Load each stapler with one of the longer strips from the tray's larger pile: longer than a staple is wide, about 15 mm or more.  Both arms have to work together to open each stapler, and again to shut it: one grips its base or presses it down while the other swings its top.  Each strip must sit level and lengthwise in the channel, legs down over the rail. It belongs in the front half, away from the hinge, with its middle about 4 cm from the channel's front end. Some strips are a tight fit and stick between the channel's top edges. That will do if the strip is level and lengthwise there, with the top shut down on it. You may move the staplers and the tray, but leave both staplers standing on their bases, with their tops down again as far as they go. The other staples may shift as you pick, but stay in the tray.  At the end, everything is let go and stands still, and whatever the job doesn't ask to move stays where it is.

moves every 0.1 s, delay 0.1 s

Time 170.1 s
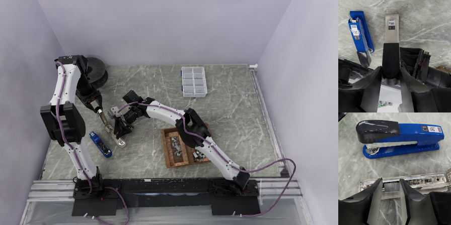C559 R438728353426534442439502579025 L423702377503600492572503569027

R499502502501501500494 L494503505502499504490
R499502502501501499491 L494503505502499504490
R500502502501501499493 L494503505502499504490
R500502502501501499494 L494503505502499504490
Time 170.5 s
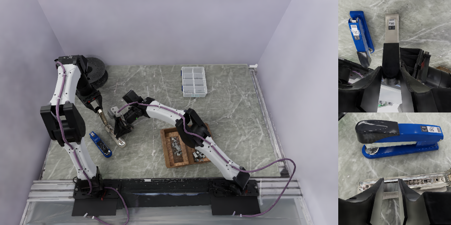C559 R438728353426534443439501579021 L423702377503600492572503569027

R500502501501501499494 L494503505502499504490
R500502501501501499504 L494503505502499504490
R500502501 L494503506502499504490
R500502501 L494503505502499504490
L494503505502499504490
R500502501 L494503505502499504490
R500502501 L494503505502499504490
R500502501 L494503506502499504490
L494503505502499504490
L494503505502499504490
R500502501 L494503506502499504490
L494503506502499504490
R500502501 L494503505502499504490
L494503505502499504490
R500500501 L494503505502499504490
R500498501 L494503505502499504490
R500495501 L494503505502499504490
R500493501 L494503506502499504490
R500490501 L494503505502499504490
R500486501 L494503505502499504490
R500481501 L494503505502499504490
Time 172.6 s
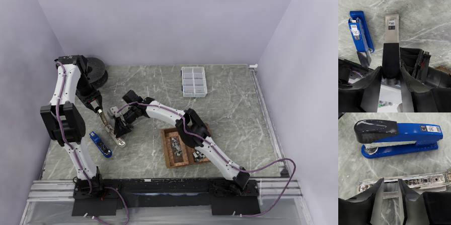C559 R438728353426536443440502580021 L424702377503600492572503569027

R500476501 L494503505502499504490
R500476500 L494503505502499504490
R500477497498498504500 L494503506502499504490
R500477496497498504500 L494503506502499504490
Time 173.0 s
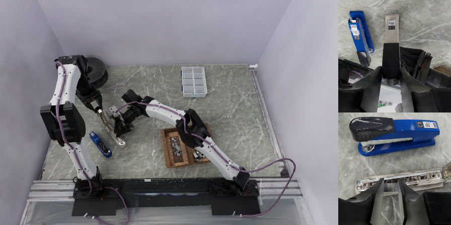C559 R438728354426540446442502581021 L424702377503600492572503569027

R500477496497497505500 L494503505502499504490
R500477496497497505500 L494503506502499504490
R500477496497497505500 L494503506502499504490
R500478497497498505500 L494503505502499504490
R500478497497498505500 L494503505502499504490
R500479496497498505500 L494503505502499504490
R500479497497498505500 L494503505502499504490
R500480497498498504500 L494503506502499504490
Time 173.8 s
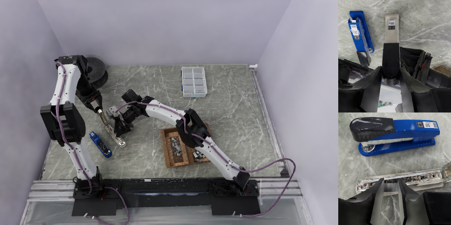C559 R438727354426539446442502581021 L424702377503600492572503569027

R499482497499498504500 L494503506502499504490
R498485497500498503500 L494503506502499504490
R497492495 L494503505502499504490
R497498495 L494503505502499504490
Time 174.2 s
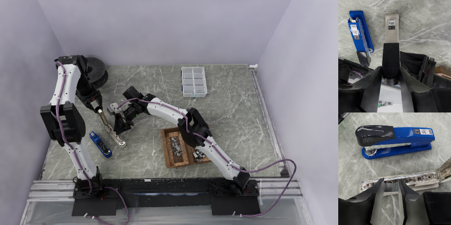C559 R438723355425536445442502581021 L424702377504600492572503569027

R497501496 L494503505502499504490
R497502496 L494503505502499504490
R497502497 L494503505502499504490
R498504498 L494503505502499504490
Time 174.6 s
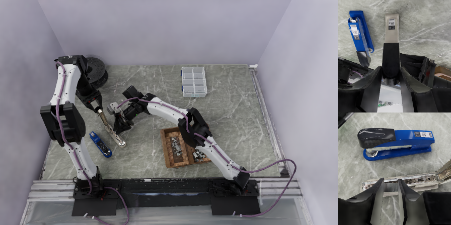C559 R438722355425535445441502581021 L424702377504600492572503569027

R498504499 L494503505502499504490
R498504499 L494503505502499504490
R499505499 L494503505502499504490
R500507499 L494503505502499504490
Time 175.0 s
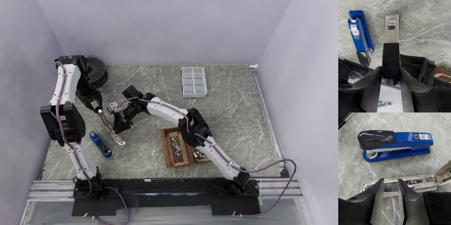C559 R438721355425535445441501581021 L424702377504600492572503569027

R501508500 L494503505502499504490
R501508501 L494503505502499504490
R501507501 L494503505502499504490
R512502507499502501500 L494503505502499504490
R522497514498503502500 L494503505502499504490
R534499520497505504500 L494503505502499504490
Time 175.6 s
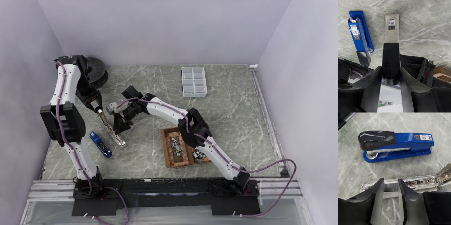C559 R438721354425535444441501581021 L424702377504600492572503569027

R539488529499506508500 L494503506502499504490
R540483534500507510500 L494503505502499504490
R537484534501506512500 L494503506502499504490
R533487529501505513500 L494503505502499504490
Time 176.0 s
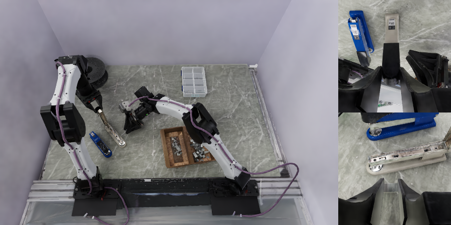C559 R451727360422533447447507584021 L424702377504600492572503569027

R530490522501504512500 L494503505502499504490
R520496516502502511500 L494503505502499504490
R511497511503501509500 L494503505502499504490
R504498506503499508500 L494503505502499504490
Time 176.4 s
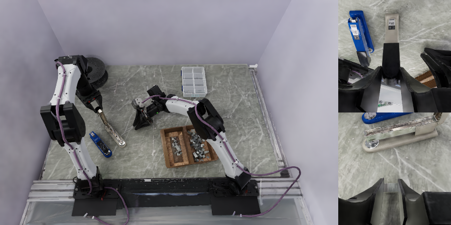C559 R459730366417527451451505587021 L424702377504600492572503569027

R503501503502499506500 L494503505502499504490
R504501502501499504500 L494503506502499504490
R505506501 L494503505502499504490
R506509501 L494503505502499504490
